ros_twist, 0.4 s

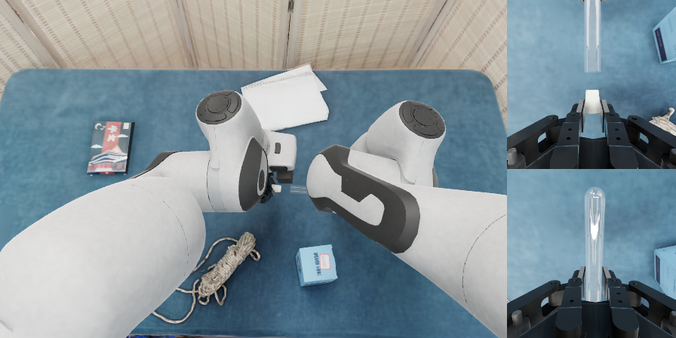R 508 -178 108, 1 17 -98, -100 4 0, 19. L 514 -30 105, -2 -25 -97, -100 4 0, 18. Camera 234 -19 877, 38 3 -92, 5 -100 -1

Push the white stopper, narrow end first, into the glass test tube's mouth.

right_twist: {linear: {x: 0.000, y: 0.000, z: 0.000}, angular: {x: 0.00, y: 0.00, z: 0.00}}
right_gripper: {position: 0.000}
left_twist: {linear: {x: -0.001, y: -0.009, z: 0.000}, angular: {x: 0.00, y: 0.00, z: 0.00}}
left_gripper: {position: 0.000}
